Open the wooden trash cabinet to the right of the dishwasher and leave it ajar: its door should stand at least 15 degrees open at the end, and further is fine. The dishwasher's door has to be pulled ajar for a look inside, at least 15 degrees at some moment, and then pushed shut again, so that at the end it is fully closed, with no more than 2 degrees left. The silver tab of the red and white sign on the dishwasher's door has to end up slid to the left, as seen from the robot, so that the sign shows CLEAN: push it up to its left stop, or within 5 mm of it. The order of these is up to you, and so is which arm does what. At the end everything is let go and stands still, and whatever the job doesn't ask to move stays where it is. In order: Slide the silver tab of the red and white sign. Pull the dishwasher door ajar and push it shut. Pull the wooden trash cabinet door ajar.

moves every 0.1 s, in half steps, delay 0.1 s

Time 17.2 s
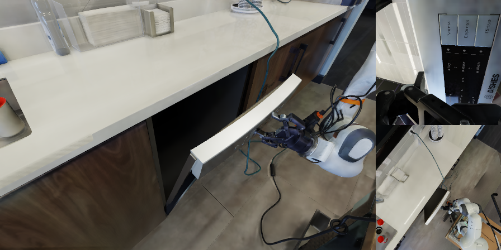C543 R559602366412466532470594519088e643512366

R424490577492512491500
R418490585492512489500
R409488595489516488500
R403488602487518486500
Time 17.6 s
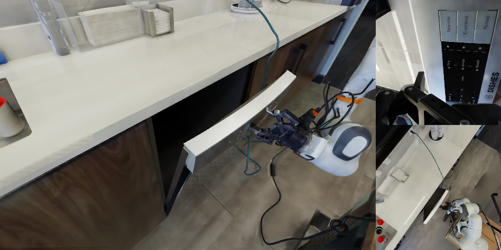C543 R554600371414467538472594518088e642510366

R400490607487518484500
R400494607487520484500
R401496604485520485500
R405500604485520485500
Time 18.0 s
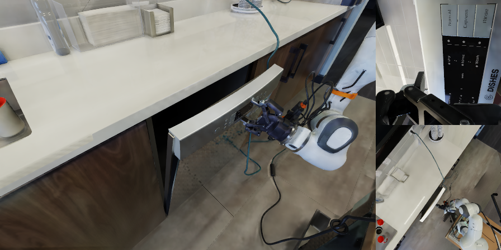C543 R544598382418471549476596517088e640506366

R408504599484512483500
R410506596486506482500
R418510589488502484500
R425512583489498488500
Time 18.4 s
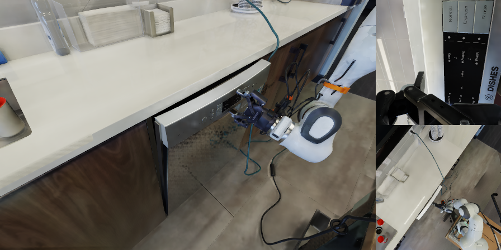C543 R535596391420477556482597514088e637503366

R435514573492498489500
R442514565492498491500
R451516557492498493500
R457516550492498493500
